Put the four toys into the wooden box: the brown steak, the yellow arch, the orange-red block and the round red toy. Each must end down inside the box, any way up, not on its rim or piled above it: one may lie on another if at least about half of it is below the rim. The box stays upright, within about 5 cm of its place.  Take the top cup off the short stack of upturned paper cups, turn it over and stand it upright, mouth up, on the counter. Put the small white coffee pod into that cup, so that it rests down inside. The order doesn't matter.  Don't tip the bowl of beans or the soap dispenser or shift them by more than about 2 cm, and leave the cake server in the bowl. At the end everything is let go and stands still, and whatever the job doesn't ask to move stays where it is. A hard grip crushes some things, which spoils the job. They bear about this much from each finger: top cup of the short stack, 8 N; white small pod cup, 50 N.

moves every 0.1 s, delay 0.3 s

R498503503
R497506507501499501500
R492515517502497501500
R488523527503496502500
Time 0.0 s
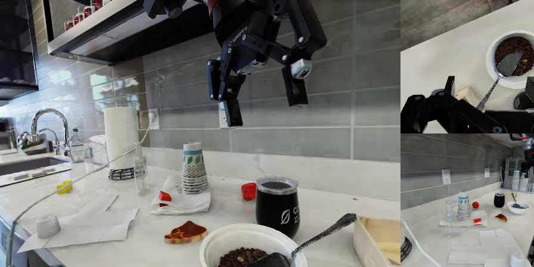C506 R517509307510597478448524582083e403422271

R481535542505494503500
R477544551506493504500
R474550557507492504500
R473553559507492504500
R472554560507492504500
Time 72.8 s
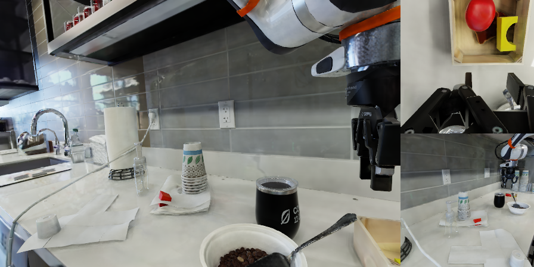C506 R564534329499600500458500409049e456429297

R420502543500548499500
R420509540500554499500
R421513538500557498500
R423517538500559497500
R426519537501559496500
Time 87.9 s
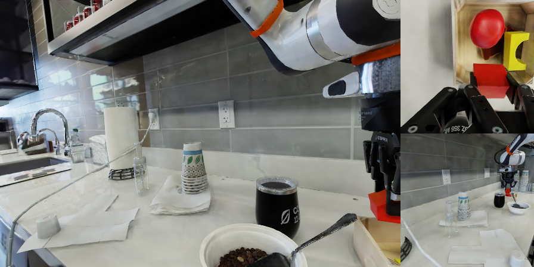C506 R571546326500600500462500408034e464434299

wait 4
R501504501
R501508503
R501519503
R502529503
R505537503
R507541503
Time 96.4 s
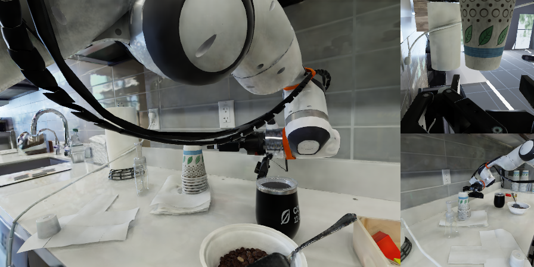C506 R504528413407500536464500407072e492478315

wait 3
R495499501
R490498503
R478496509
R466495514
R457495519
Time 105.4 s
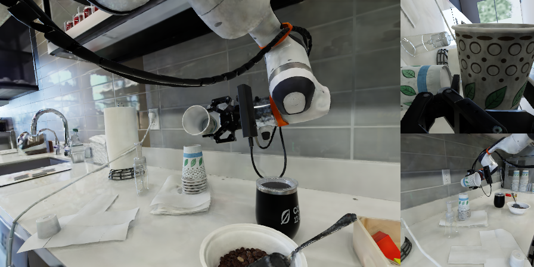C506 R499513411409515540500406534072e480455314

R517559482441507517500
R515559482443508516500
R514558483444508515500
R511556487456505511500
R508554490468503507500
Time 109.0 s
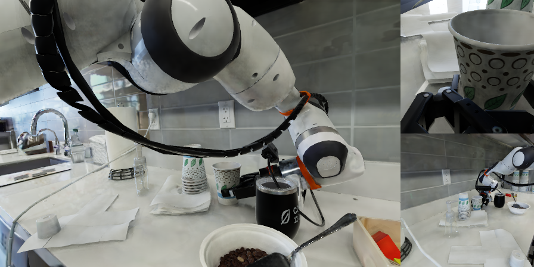C506 R512563399410528533535503594072e490482322

R502493503
R501494502
R500495501
R500497501
R499498501
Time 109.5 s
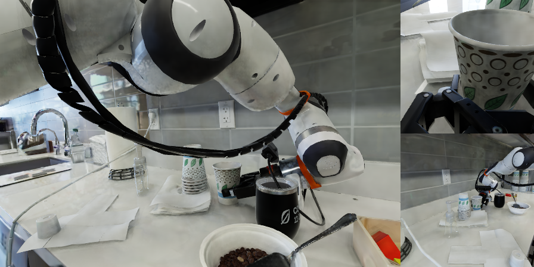C506 R513562399410528533535502594072e490482323

hold
hold
hold
hold
hold
hold
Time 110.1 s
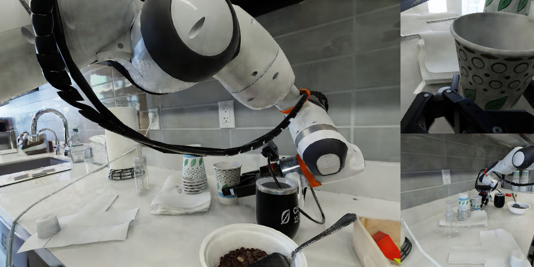C506 R513562399410528533535501594072e490482322

hold
hold
hold
hold
hold
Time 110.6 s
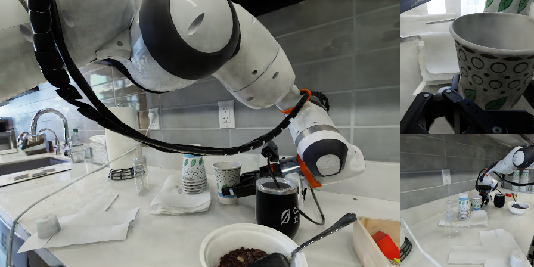C506 R513562399410528534536501593072e490481322

hold
hold
hold
R501500500500500500511
R500500500500500500511
R500501500500500500508
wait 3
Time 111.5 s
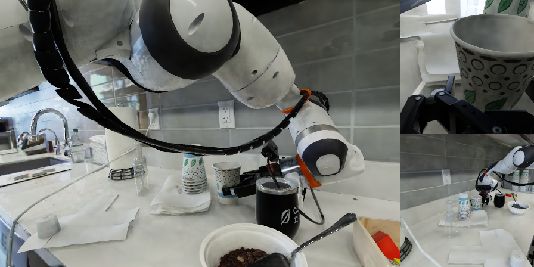C506 R513561399410528534536501593083e490481322

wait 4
R505499498
R509497496
R523493491
R535488487500499499500
R543482483498498497500
R547479480496498496500
R534471483494497491500
R520465485492496487500
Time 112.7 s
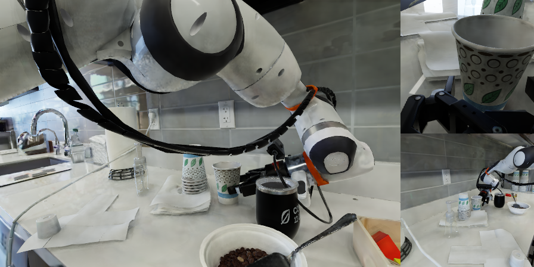C506 R519559398411529536538499593083e491481320

R498456489490495483482
R482445493489495480482
R461448492488496477485
R443454487488497476495
R424469477489497478500
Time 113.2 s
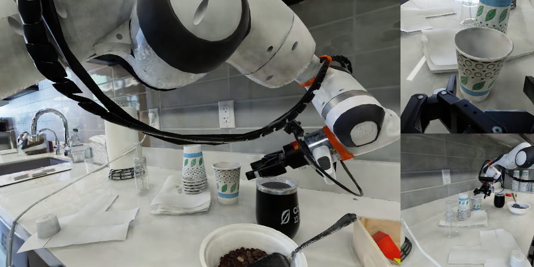C506 R530547394416540536538496592075e490477317

R407485465489498481500
R391509453488499487500
R378532442487499492500
R370552434486500495500
R368562431485500497500
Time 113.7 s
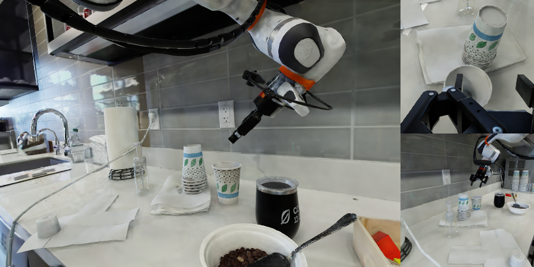C506 R520522401435569532533488593065e467444317

R369562431484500496500
R375555435485501494500
R388540444487501489500
R405520457491501484500
R417506466493501480500
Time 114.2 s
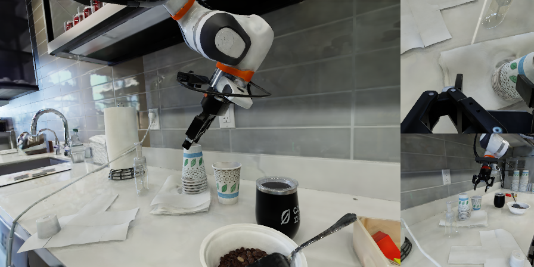C506 R489526392445579526531490595065e441425304

R422501470494501479500
R425502471494501478500
R426504472494501477500
R428505473494500476500
R429505475494500476500
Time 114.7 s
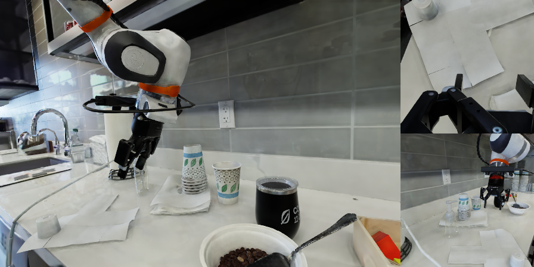C506 R447540376458590513529499596065e416420283

R435504479495500477500
R441503482496501479500
R451501488498501483500
R458499492498501486500
R468497497499501491500
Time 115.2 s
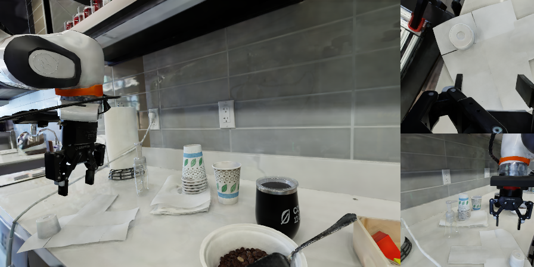C506 R419546366484599503527502596065e397426263

R474495501500501495500
R481494503
R485493504
R486493504
R487493505
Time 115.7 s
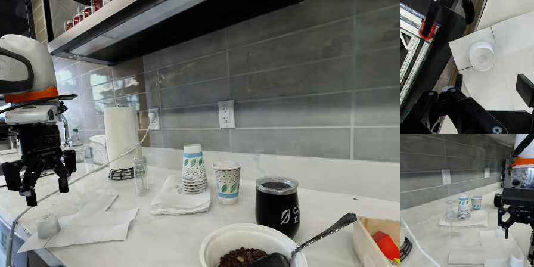C506 R408549361501600500528500596065e391431254

R486492505
R487492505
R489493504
R492495502
R496498500
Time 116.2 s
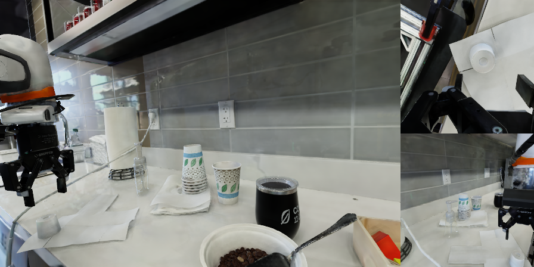C506 R407548361501600500529499596065e390431254

R498499499
hold
hold
hold
hold
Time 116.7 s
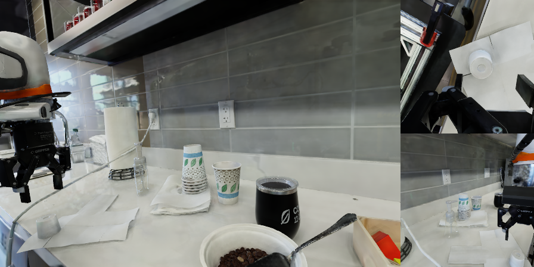C506 R404547362500600501528499596065e391432253

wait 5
R502506499
R503512498
R503525497
R503537497
R503541499
R503540500
R502533502
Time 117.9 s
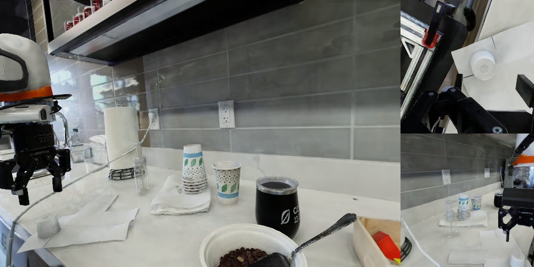C506 R404549361499600500530500595065e391431255

R502527502
R501519503501497500500
R501513502501497500500
R501509502501497499500
R502506502502497499500
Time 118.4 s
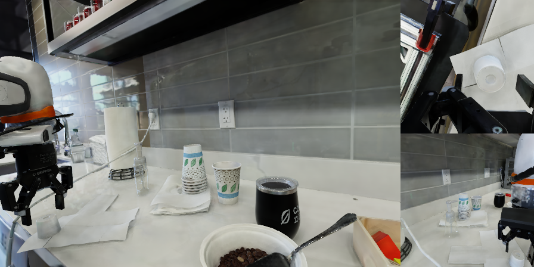C506 R405559361500600499531501595065e392427263

R502505503502497499500
R502505503502497499500
R502505502
R502504500
R501503499
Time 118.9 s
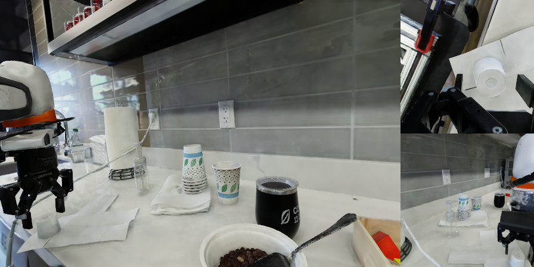C506 R404561361500600499530501595065e393426266

hold
hold
hold
hold
R500499500500500500460
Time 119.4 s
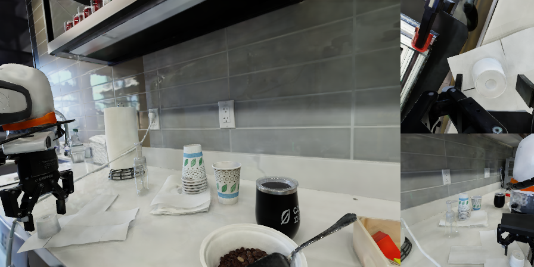C506 R405562361500600500528500596065e394426268

R500499500500500500460
R500499500500500500460
R500499500500500500460
R500499500500500500460
R500499500500500500466
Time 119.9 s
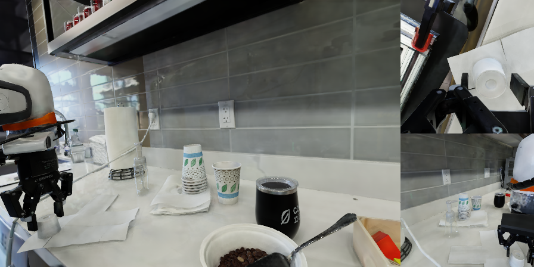C506 R405562361500600500528500596052e394426268

R500499500500500500466
R500499500500500500466
hold
hold
hold
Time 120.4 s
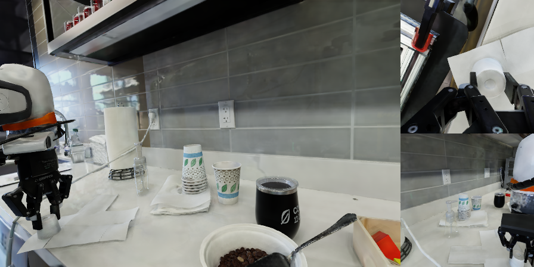C506 R405562361500600500528500596033e394426267

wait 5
R500496500
R500492499
R500482499
R499473499
R508469502
R517469505
R533469508
R547470510
R559471514
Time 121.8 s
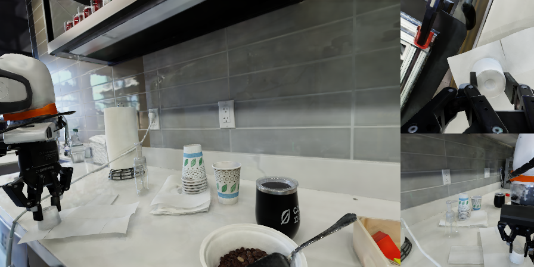C506 R406556362499600501528500596033e391428262

R564473517
R566476519
R566479520497500500490
R565482521496500501490
R565484522496499502490
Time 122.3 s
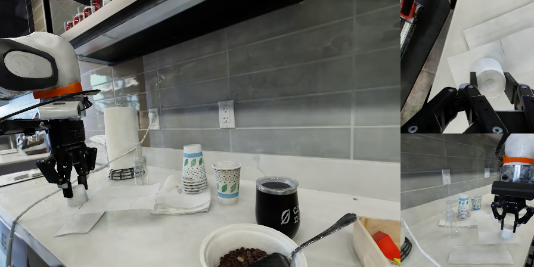C506 R421547366500600503528497596033e388430261

R565485523496499502490
R566486524496499503490
R567487525496500503490e554481547
R567488525496500503490
R568489526496500503490
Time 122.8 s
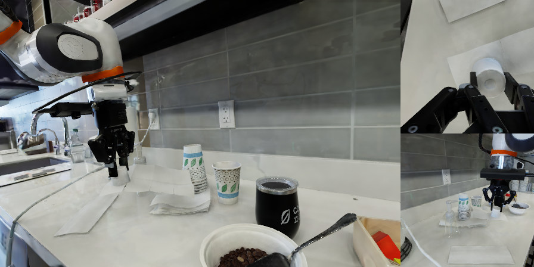C506 R447537374502600504528496596033e392425275

R569491526496499503490
R570492526496499503490
R571493526496499503490
R571494526496500502490
R572495526497500502490
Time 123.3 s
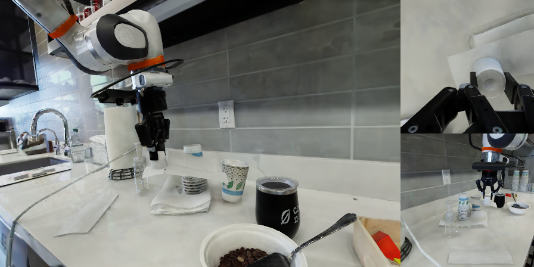C506 R469531381502600503529496596033e405421287

R571498525497500502490
R571500524497500502490
R565504521497499502490
R560507519497499502490
R550511515496500502490
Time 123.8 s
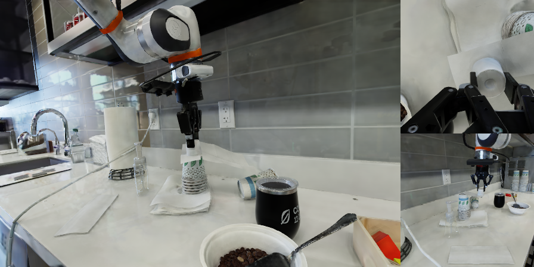C506 R493526390502600503528497596033e423420297

R543513512496500502490
R533513508496500501490
R525513505497500501490
R517511501497500500490
R512510499497500500490
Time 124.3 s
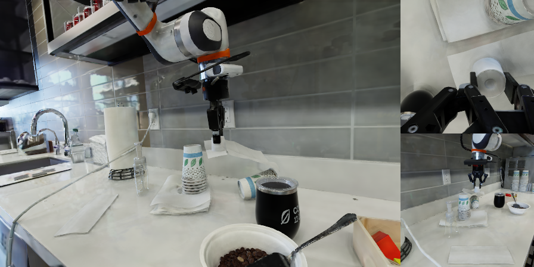C506 R512525397500600503528497596033e440424304

R510508497496500499490
R509508496496500499490
R508508496496500499490
R508509497496500500490
R507508498
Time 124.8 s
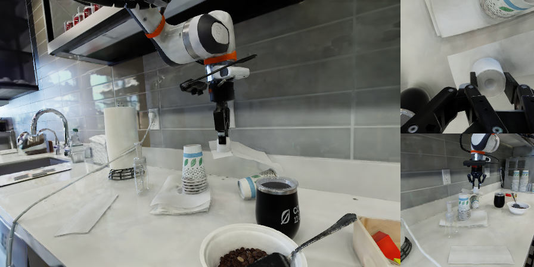C506 R515526398499600503528497596033e444426305

R505506500
R503504501
hold
R499499501
R498498500
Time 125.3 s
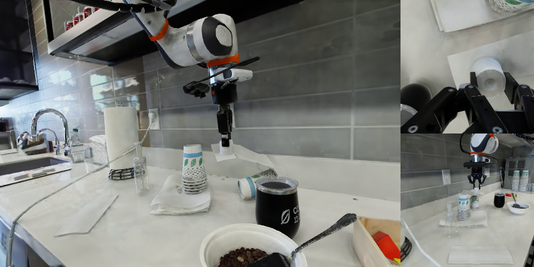C506 R517529397499600500527500596033e446427306

R498498500
R498498499
R499499498
R499499498
R500499498
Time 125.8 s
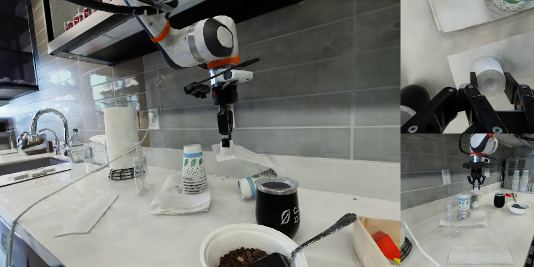C506 R518529398499600500528500596033e447427307

R499499498
R499499498
R499499498
R499499498
R499500498
R499500499
R499501499
R499501499
R499500496500498500490
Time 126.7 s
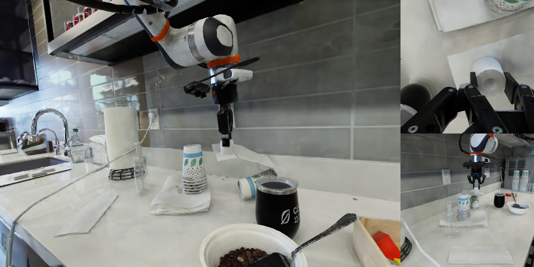C506 R518528398500600500528500596033e447427307

R500499493501497500490
R501496485501494500490
R501493477501490500490
R497490466501487500490
R491489457502485501490
R481489451502486501490
R472490447503488501490
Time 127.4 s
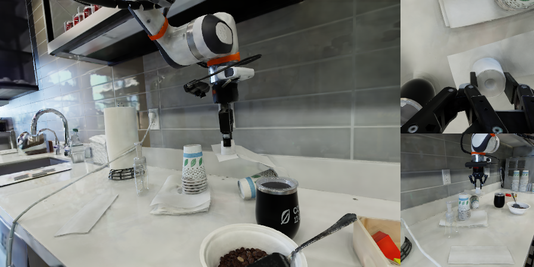C506 R518528393501600498523502597033e444426305

R463492448503491500490
R457494450503493500490
R452498456503495499490
R449501462503497499490
R445504470503499498490
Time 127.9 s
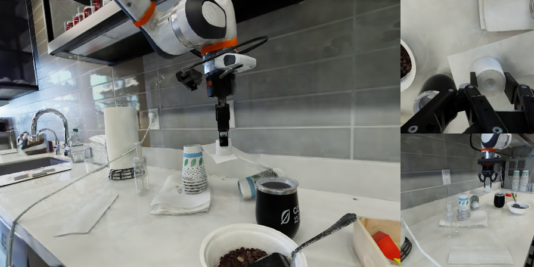C506 R511524376499600497509503600033e431421297

R443506477504501498490
R441508486504502498490
R441510492504504498490
R441511498504506497490
R441513503503507497490
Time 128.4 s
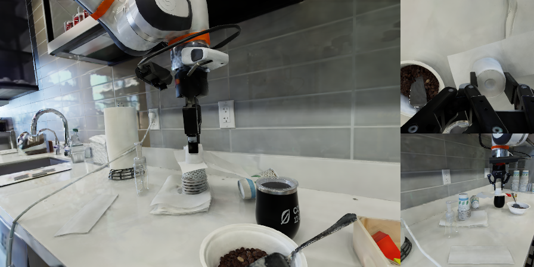C506 R494525363498600497507504600033e411420289

R442514506503508496490
R443515508503509496490
R444516508503509496490
R446517508503508497490
R447520508503507497490
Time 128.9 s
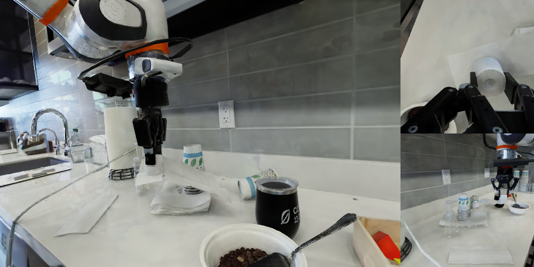C506 R469530360497600497513503599033e394424279

R448522508504507497490
R448524508504506497490
R449526508503506497490
R450528507503505497490
R451530507503504498490
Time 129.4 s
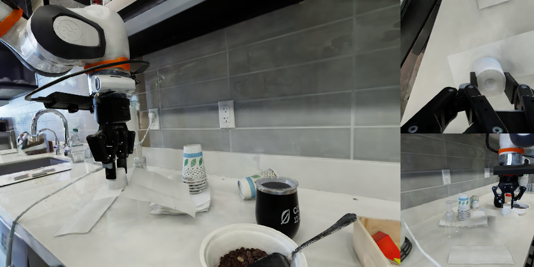C506 R447537361498600497521503598033e385429270

R451532507503503498490
R451533506503503498490
R453531507503503499490
R454529507503502499490
R459524507502502500490
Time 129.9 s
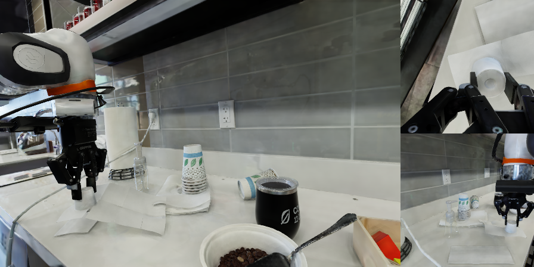C506 R428548361499600498526503597033e382432263

R462521507
R468517508e500497508
R471514508502501502490e499498509
R475514508
R477513509
